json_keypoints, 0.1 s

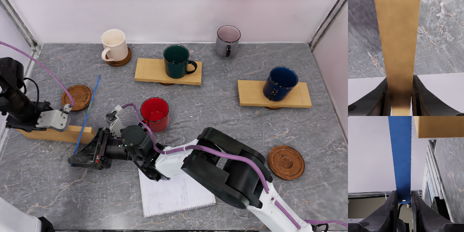R 215 265 102, 9 100 -4, 0 -4 -100, 12. L 322 425 84, 2 2 -100, -99 10 -1, 16. Camera 1 -5 718, 49 0 -87, 0 -100 -1
{"right": {"points": [204.7, 145.8, 107.4, 215.3, 265.9, 118.1, 215.4, 264.6, 86.3]}, "left": {"points": [320.5, 423.0, 203.9, 304.5, 426.9, 83.6, 340.4, 423.4, 84.1]}}

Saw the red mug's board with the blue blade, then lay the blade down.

{"right": {"points": [238.0, 145.8, 106.7, 251.5, 265.2, 114.7, 251.4, 264.8, 94.7]}, "left": {"points": [317.7, 423.3, 197.9, 307.3, 428.0, 78.1, 327.2, 426.2, 77.9]}}
